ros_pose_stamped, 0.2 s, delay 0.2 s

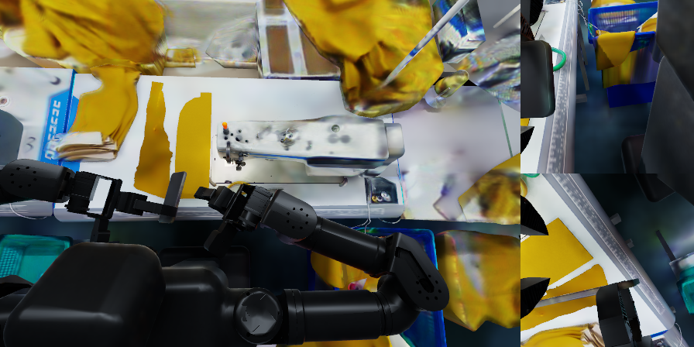R 253 -95 149, 20 56 -80, 44 68 59, 45. L 219 10 115, -13 -69 -71, 15 69 -71, 82. Camera 153 -199 930, 22 -7 -97, -1 -100 7
right_pose: {position: {x: 0.2530, y: -0.0953, z: 0.1488}, orientation: {x: 0.248, y: 0.916, z: 0.315, w: 0.025}}
right_gripper: {position: 0.0449}
left_pose: {position: {x: 0.2192, y: 0.0096, z: 0.1153}, orientation: {x: -0.096, y: -0.919, z: 0.381, w: 0.031}}
left_gripper: {position: 0.0822}

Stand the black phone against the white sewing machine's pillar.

right_pose: {position: {x: 0.2532, y: -0.0797, z: 0.1572}, orientation: {x: 0.204, y: 0.919, z: 0.337, w: 0.026}}
right_gripper: {position: 0.0461}
left_pose: {position: {x: 0.2192, y: 0.0084, z: 0.1146}, orientation: {x: -0.096, y: -0.918, z: 0.383, w: 0.032}}
left_gripper: {position: 0.0409}
